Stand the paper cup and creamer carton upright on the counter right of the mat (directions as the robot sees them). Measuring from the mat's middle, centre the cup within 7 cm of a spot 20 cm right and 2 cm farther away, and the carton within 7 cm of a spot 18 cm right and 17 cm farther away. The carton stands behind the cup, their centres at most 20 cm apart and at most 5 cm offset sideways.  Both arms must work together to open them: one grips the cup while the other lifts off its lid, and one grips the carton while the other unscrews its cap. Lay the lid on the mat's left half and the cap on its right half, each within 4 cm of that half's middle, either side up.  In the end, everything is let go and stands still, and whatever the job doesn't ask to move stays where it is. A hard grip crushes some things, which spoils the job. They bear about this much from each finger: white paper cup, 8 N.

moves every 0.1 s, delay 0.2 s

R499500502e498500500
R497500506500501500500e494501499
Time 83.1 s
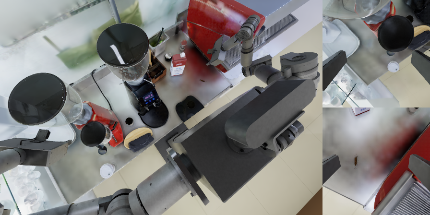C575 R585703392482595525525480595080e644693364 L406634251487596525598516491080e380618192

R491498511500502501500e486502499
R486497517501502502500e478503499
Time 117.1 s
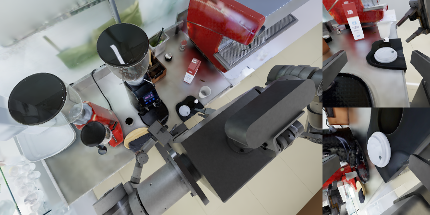C575 R570743307425554538548584476080e698666259 L522730288565522573572514432079e455701155

done
